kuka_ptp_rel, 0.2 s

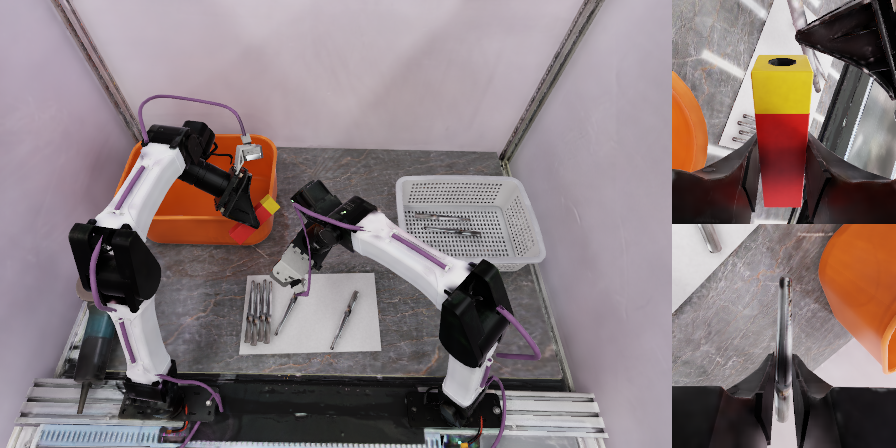R joints 45 104 91 -50 -9 -103, 321 23 169, 19 46 -87, 42 76 49, 13. L joints -7 115 112 -84 53 40, 345 138 214, -8 -80 -60, -72 -37 59, 32. Camera -119 -44 913, 55 0 -84, 2 -100 1

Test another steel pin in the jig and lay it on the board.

R: PTP_REL {A1 4.25, A2 3.42, A3 0.06, A4 -4.28, A5 -1.34, A6 0.42}
R: GRIP(0.0)
L: GRIP(0.0)
